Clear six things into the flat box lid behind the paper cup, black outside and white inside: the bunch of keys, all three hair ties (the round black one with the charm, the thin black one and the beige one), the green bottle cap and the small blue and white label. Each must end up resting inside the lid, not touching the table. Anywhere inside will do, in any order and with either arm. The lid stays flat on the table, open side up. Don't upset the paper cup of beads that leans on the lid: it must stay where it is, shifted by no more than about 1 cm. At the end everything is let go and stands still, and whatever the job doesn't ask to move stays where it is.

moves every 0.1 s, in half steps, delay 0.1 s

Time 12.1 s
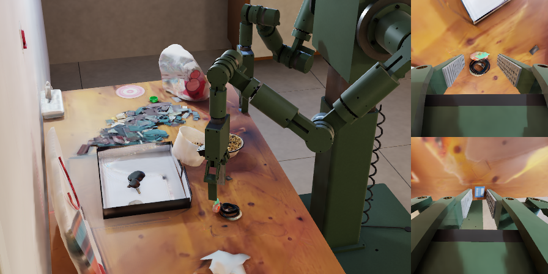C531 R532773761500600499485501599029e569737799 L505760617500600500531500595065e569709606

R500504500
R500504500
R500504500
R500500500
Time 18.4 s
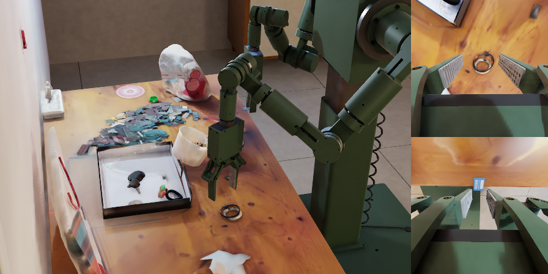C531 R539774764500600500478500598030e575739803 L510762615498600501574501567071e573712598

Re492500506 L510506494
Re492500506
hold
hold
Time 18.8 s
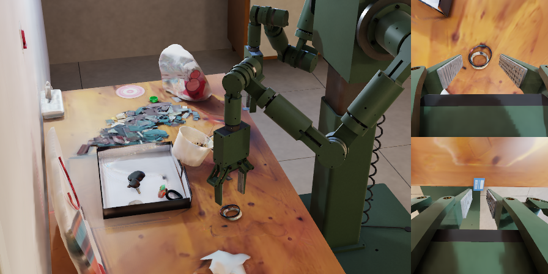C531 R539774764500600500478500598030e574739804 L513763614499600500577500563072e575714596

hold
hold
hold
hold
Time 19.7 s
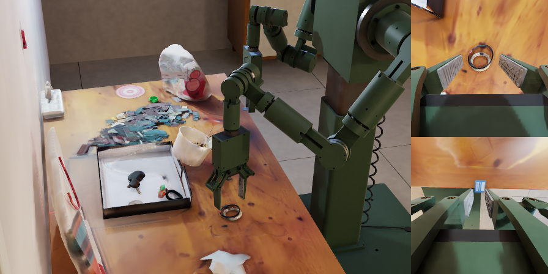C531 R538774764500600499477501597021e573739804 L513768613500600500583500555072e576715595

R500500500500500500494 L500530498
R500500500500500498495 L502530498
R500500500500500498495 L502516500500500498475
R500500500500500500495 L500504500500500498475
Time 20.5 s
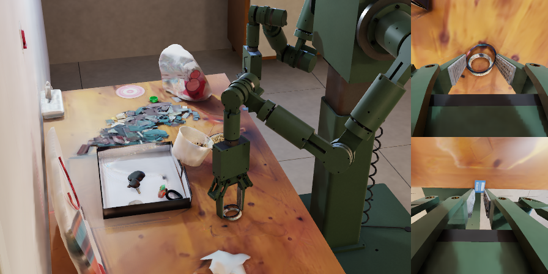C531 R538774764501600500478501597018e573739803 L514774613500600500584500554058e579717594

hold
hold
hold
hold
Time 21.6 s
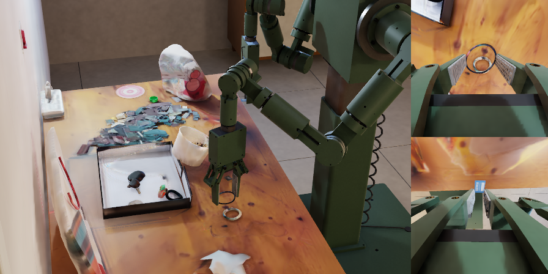C531 R535763761501600497485503599018e567735794 L509763617498600501582501558058e573712597

R421482421486532499500 L401482566507478516490
R418492418486534497500 L398490569507476516490
R418494418486534497500 L396490569509474516490
R418494418486532497500 L398490569510472519490
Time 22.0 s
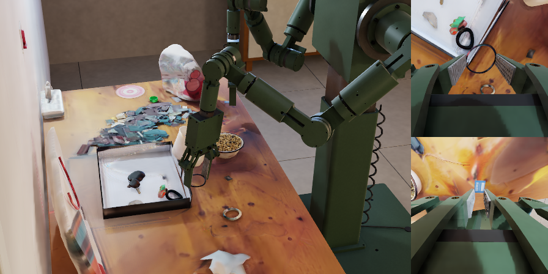C531 R519759744501599487509513599018e558728784 L487759630485599505570507571058e566704607

R417496420486532497500 L398490569510468521490
R417496420486534497500 L408498563510468521490
R418494418486534497500 L417504557510468521490
R420494419486532497500e460464485 L451526536506482512490
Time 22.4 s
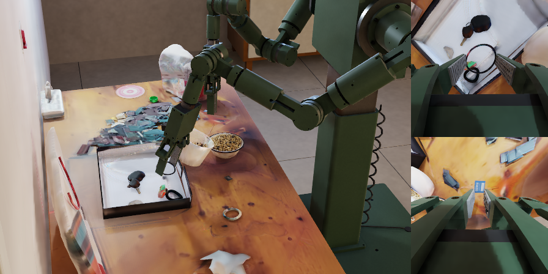C531 R501758727498597476533523591018e551721777 L466758644468595507549510587058e562699617

R420496419486532497500e459462489 L480544518
R417496422484540498500 L493552505
R417494420480548498500 L500554500
R418496418479550495500 L502532500
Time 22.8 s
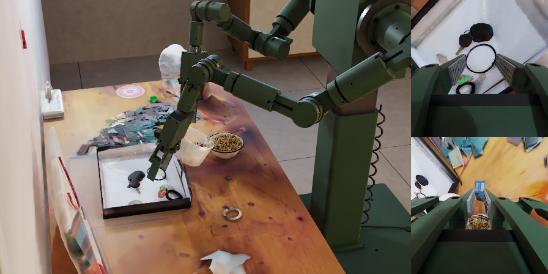C531 R483757709491593466558533574018e544714773 L461767648465593507544510589058e562699620

R418496418479550495500 L502508500
R417496420479552495500
R419496420479552495500e478462487
R428502429480548496500e480466489
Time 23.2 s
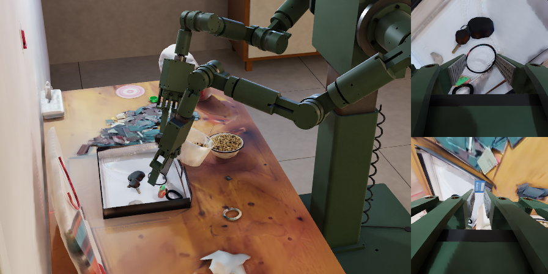C531 R465756690479587456583540539018e542707768 L461770648465593507544510589058e563700620

R432510440482546496500
R460526460490526498500
R484540482498506500500
R493548494
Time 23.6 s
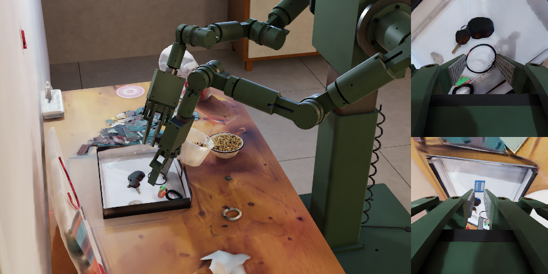C531 R453760680469583454590541513018e539701766 L461770648465593507544510589058e563700620

R498552500
R500532500
R502508500
Re496504509
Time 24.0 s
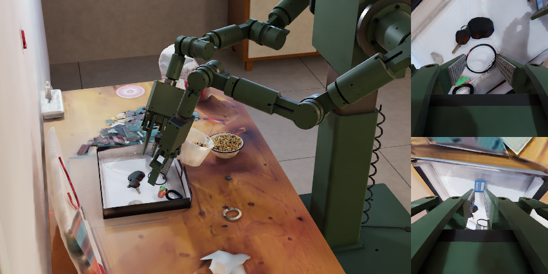C531 R452768679469583454590541513018e539701765 L461770648465593507544510589058e563700620

Re496504509
R497502503
hold
hold
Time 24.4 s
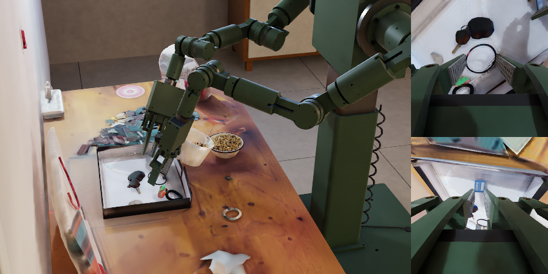C531 R453768679469583454590541513018e539701766 L461770648465593507544510589058e563700620

hold
hold
hold
R500500500500500500514 L500500500500500500514
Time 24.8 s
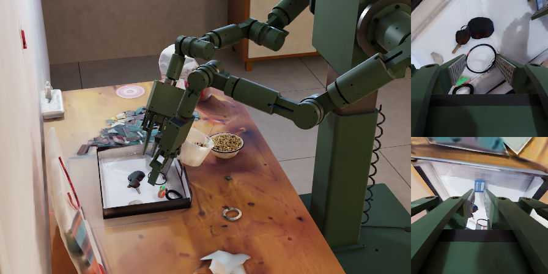C531 R453768679469583454590541513018e539701766 L461770648465593507544510589058e563700620

R500500500500500500513 L500500500500500500513
R500500500500500500511 L500500500500500500511
hold
hold
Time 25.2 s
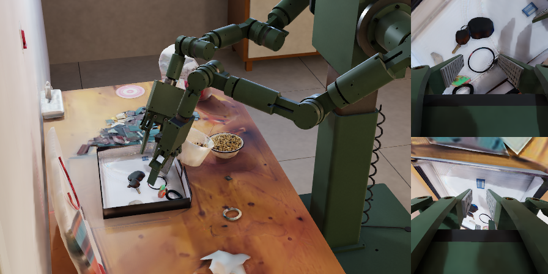C531 R452768679469583454590541513028e538701766 L461770648465593507544510589068e563700620

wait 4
R500470508502500500500 L507470495500496500500
R500438516504498499500 L513442489500494498500
R497440549513496497500 L540446468504480493493
R496452581519494496500 L567458449505468489493
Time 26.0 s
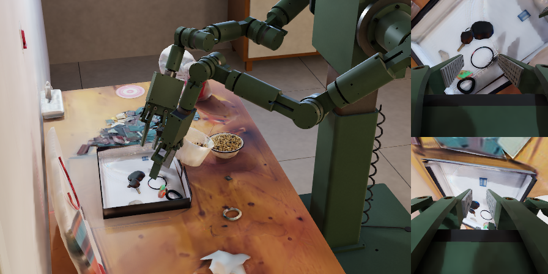C531 R453761683470585457591539515028e537700767 L464762645467594505540509591068e563701619

R493474605521492497506 L584484437505462489484
R494494620524492495506 L591500430505460487490
R495502624526494495508 L598508430505458485483
R495500622526492495506 L595506431505458487490
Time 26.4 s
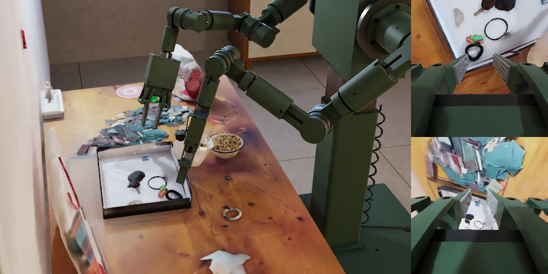C531 R452756706476593471591532526032e532699773 L483758632475597500513503599048e568709616

R495502624526492494507e472496545 L595506431505454485487
R493500623524494495505e473496545 L596504429508448481500
R494500628528492494506 L595504431508444481491
R497502624530490492505 L591504434506442481494
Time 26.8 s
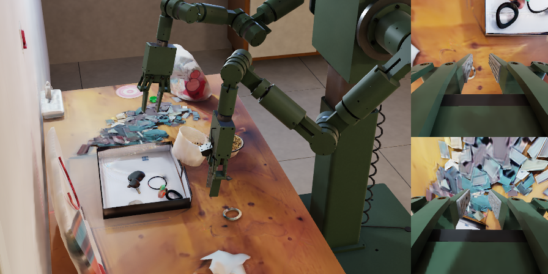C531 R452757733482598488590522537038e527698781 L504759616488599498476499597032e574716614

R495500624534490493506 L573516447506454483493
R494502626539488492500 L556526459505464487500
R495500624539488490505 L530518478501482494500
R496500626539488490500 L507506495
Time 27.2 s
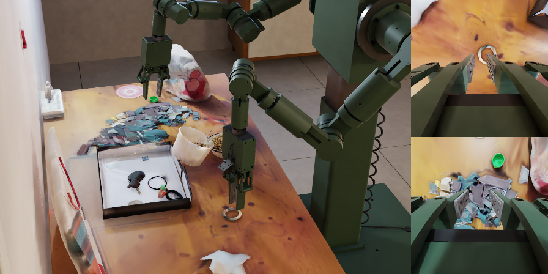C531 R451758760488598514587504549042e523695785 L518762606500600500447500585024e577719614

R497512606532490493500
R498524584526494495500
R501516543515496497500
R500504510
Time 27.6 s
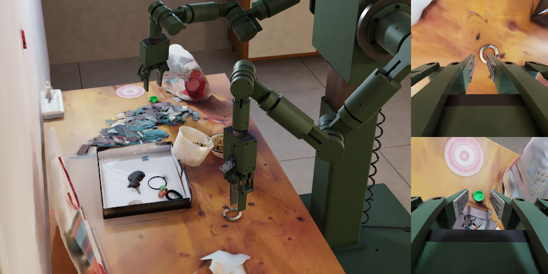C531 R451760780491594534584489553043e522693787 L519763606500600499447500585024e578720614

hold
hold
hold
R500522498 L498520500502498500500
R500546498 L496542501
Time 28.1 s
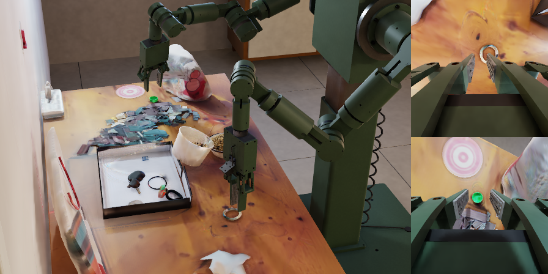C531 R450761781491593535584488554043e522694787 L518764606500600500447500585024e578720614

R502550500 L500546502
R502544500 L502542500
R502524500500500498478 L502524498
R502506500500500498478 L502506498
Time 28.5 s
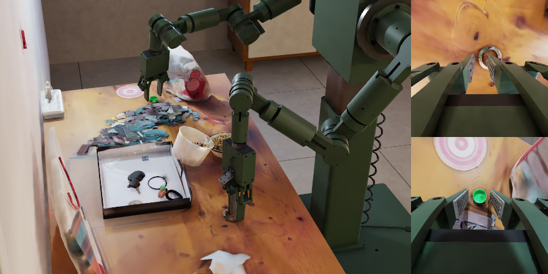C531 R451770780491593535583488554041e524696786 L518772606499600500446499584024e581723613

R500498500500500500484
hold
hold
hold
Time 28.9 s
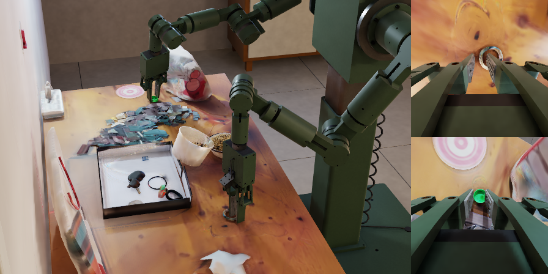C531 R451770780491593535583488554023e524696786 L518772606500600500446500584024e582723613

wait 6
L500502500
hold
L500504502
L500504502
L500504500
L500504500
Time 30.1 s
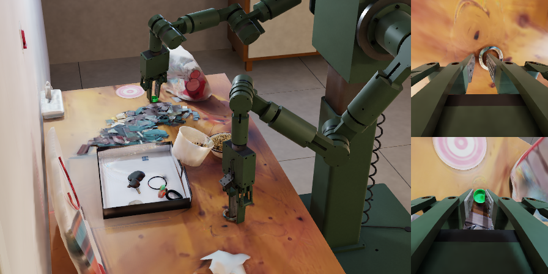C531 R451770780491593535583488554023e524696786 L518773606500600500446500584024e582723613

L500504500
L500504500
L500500500
hold
L500500500
L500498500
L502496500
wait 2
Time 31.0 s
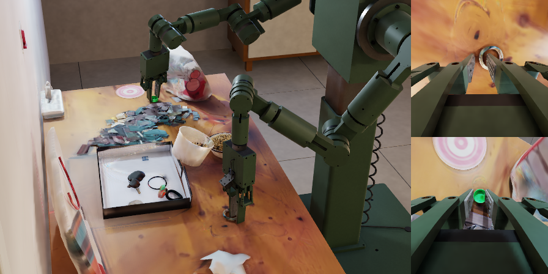C531 R451770780491593535583488554023e524696786 L518773606500600500446500584024e582723613

hold
R500500500500502500524 L500502502500500500476
R500500500500502500524 L500502502500500500476
R500500500500500500518 L500502500500500500487
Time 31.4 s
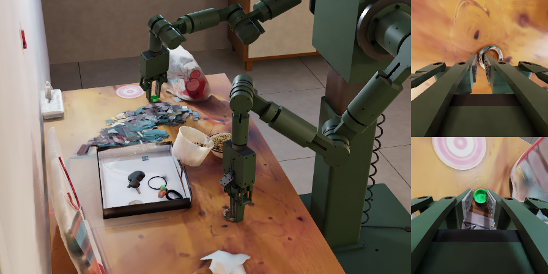C531 R451771780491593535584488553034e523695786 L518773606500600500446500584011e582723613

R500500500500500500505 L500500500500500500492
R500480500 L500500500500500500492
R500460500 L500500500500500500492
R498452500
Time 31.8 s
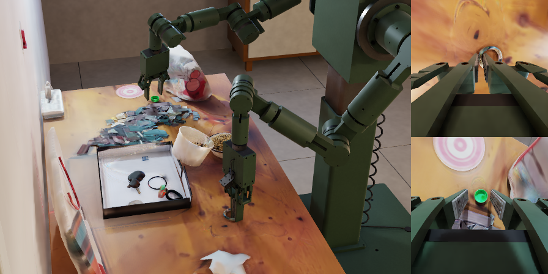C531 R451768780492593535584487553045e523695786 L518773606500600500446500584008e582723613

R498450500
R498470500
R498492500
hold
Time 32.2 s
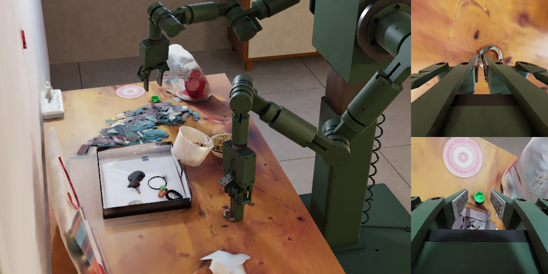C531 R451760780491593535584488553045e522693787 L518773606500600500446500584008e582723613

hold
R503518503 L495472503
R507536506 L492444506
R507538506498498500500 L474436523501504504493
R503532503 L459438538501506506493
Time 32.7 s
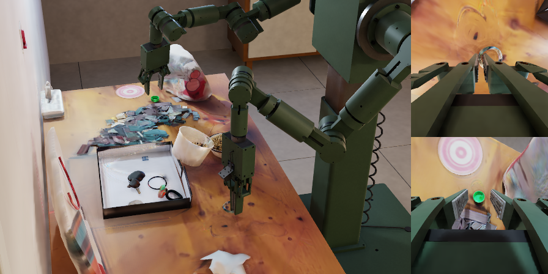C531 R451765781491593535584488554045e523695787 L517766607499600500447499585008e578720614

R502530502 L438462558500508508493
R502530500 L422484573500510510493
R500518500502502500476 L419492578500510510493
R500504500502502500476 L419494578502510511493
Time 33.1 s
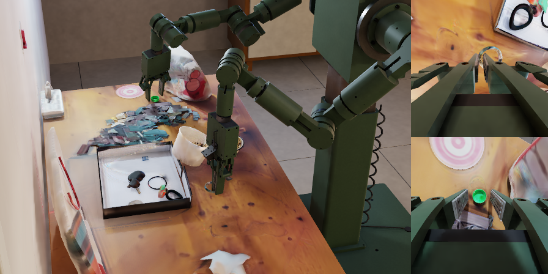C531 R452771781491594534583488554042e524698788 L503759620493600501452496588008e571712620

R500498500500500500483 L419496578502512511493
R500500500500500500494 L419496576499512512493
R500502500500500500494 L419494576499514514493
R500500500500500500494 L421494579501516515493
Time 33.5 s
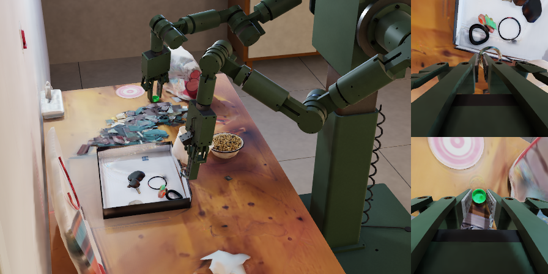C531 R452771781491593535583488554028e524698788 L485759637484599502461491592008e566704625

R500500500500500500504 L429502568501514513493
L438510558501514513493
L463526537500508508493
L486540517
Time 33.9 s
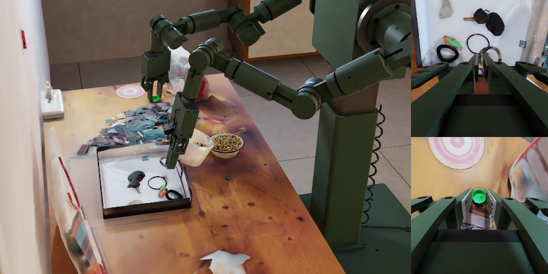C531 R452771781491593535583488554028e524698788 L471760651475597505471487595008e562697629

L497548505e499504487
L500550500e502510484
L501530496
L502508500
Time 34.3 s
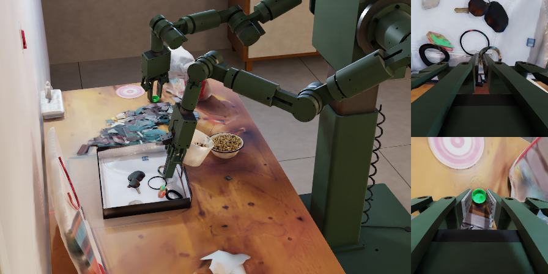C531 R452771781491593535583488554028e524698788 L469769652474597505471487595008e563699628

hold
hold
R501468496498498502500 L500500500500500500514
R500438490498496502500 L500500500500500500513
R501436459493488503500 L500500500500500500512
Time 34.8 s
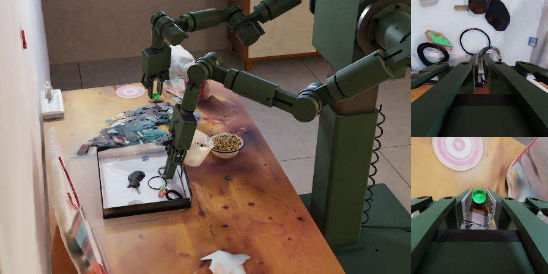C531 R452767781491594534583489555028e524698788 L469770652474597505471487595012e563699628

R503440431490484506500
R505466403488480508500 L503472497
R508490383486476507500 L508442494500500498500
R511498375487476505500 L524432477497500493500e486480480
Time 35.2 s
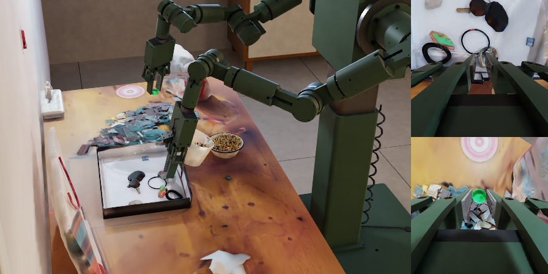C531 R453757764483595525576497565028e525697785 L470766652475597505471487595018e562698627

R511496375488476506500 L540432460496500489500e488480473
R511494377488476508500 L558448441496498483500
R513496378486476507500 L573460430497498479500
R513498378486474507500 L573466430495498474500
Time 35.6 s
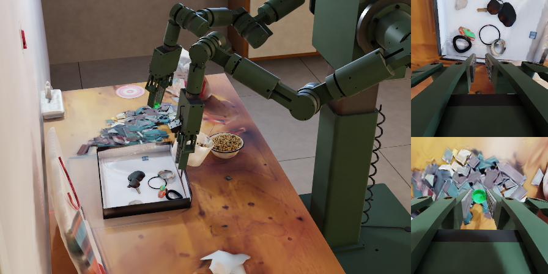C531 R455756737475596512563507578028e529696776 L482754642486599503469493595018e560695623

R511498379486474507500 L570470434494498472500
R511496377484470509500 L539482464497500485500
R513496378481466510500 L506494491
R513498378481464510500
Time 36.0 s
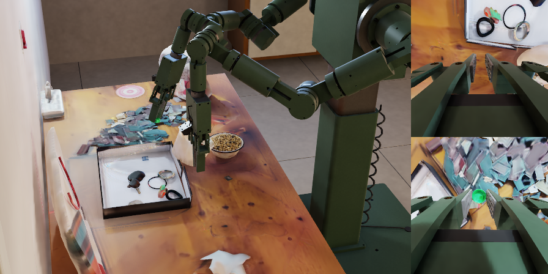C531 R457756711468594494544521588028e533695770 L493749632501600500468500595018e559692619

R513498378481462510500
R513502388481464510500
R511508396481466510500
R509526434488480506500
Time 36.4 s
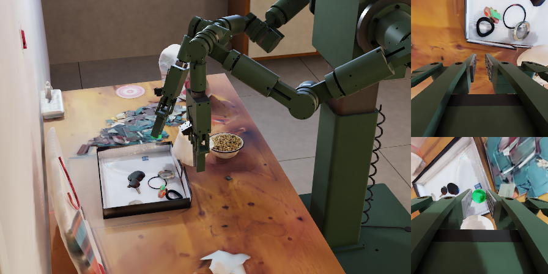C531 R459756685465589470516537592028e536697767 L493749632501600500468500595018e559692619

R505544470496494501500
R503552488
R502554498
R502532500
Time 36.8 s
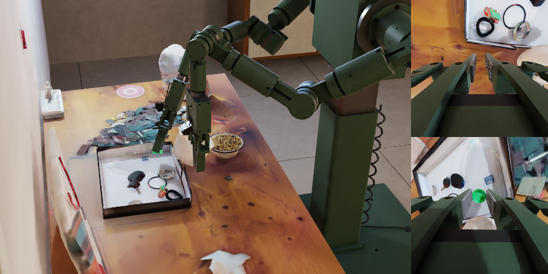C531 R460765678466587465510540591028e539699765 L493749632501600500468500595018e559692619

R502508500
hold
hold
R500500500500498500514
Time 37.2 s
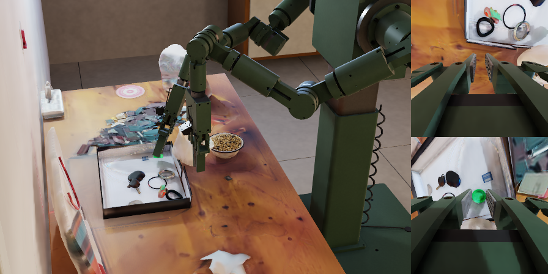C531 R460767678466587465510540591028e539700765 L493749632501600500468500595018e559692619

R500500500500498500513
R498500500500500500511
hold
hold
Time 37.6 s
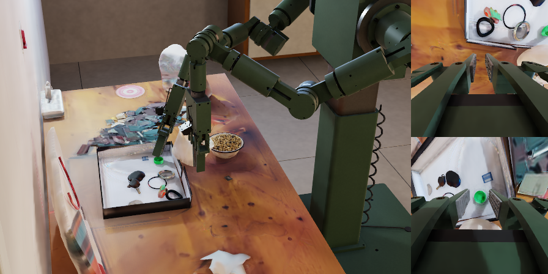C531 R460767678466587465509540591039e539700765 L493749632501600500468500595018e559692619

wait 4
R501470506
R499442514502500498500
R495438542505502495500
R493440568508504492500
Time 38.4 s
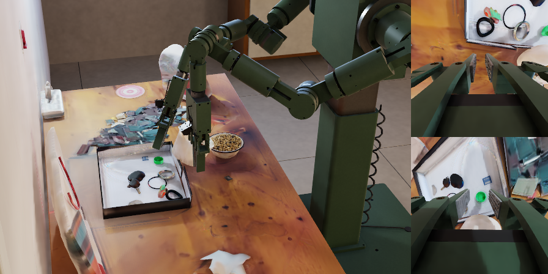C531 R460760682467588467510538592039e537698767 L493749632501600500468500595018e559692619

R490454590513506489500
R489466604515506487500
R491474606518506485500
R491478603518508484500
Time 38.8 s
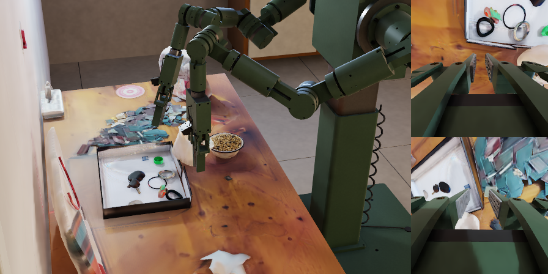C531 R459751702475594478517527595039e531694772 L493749632501600500468500595018e559692619

R494486556510504490500
R495494513
hold
hold
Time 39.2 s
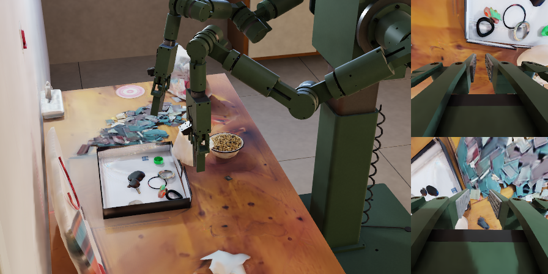C531 R458749712480597484521520596039e527690774 L493749632501600500468500595018e559692619

hold
hold
hold
hold
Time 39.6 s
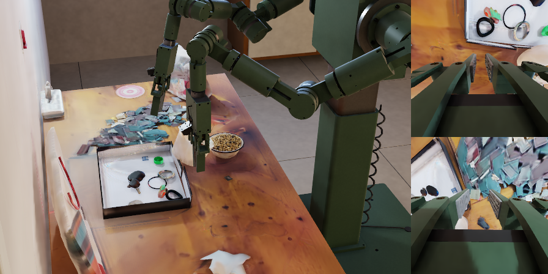C531 R458749712480597484521520596039e527690774 L493749632501600500468500595018e559692619

hold
hold
hold
hold
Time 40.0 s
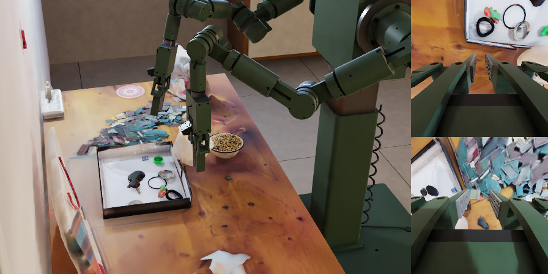C531 R458749712480597484521520596039e527690774 L493749632501600500468500595018e559692619

hold
hold
hold
